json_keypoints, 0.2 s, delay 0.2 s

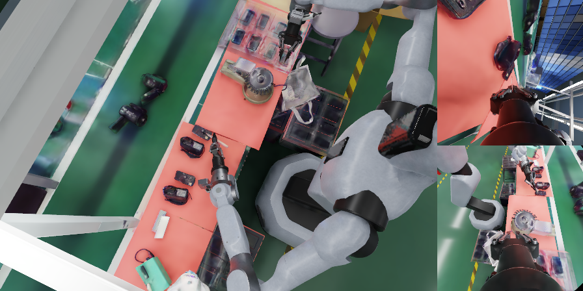R 390 -345 183, -8 46 -88, 98 17 0, 17. L 510 29 48, 53 -77 -37, 42 -14 90, 5. Camera 325 340 1365, 11 -20 -97, -89 -46 0
{"right": {"points": [400.3, -400.7, 288.6, 371.7, -348.6, 182.6, 408.5, -342.1, 182.5]}, "left": {"points": [446.7, 121.2, 92.5, 515.5, 27.7, 59.6, 504.9, 31.1, 37.3]}}

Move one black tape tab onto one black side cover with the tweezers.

{"right": {"points": [400.4, -400.9, 288.6, 371.7, -348.8, 182.7, 408.8, -342.2, 182.5]}, "left": {"points": [464.6, 122.8, 82.0, 532.8, 29.7, 47.5, 524.5, 32.4, 29.5]}}
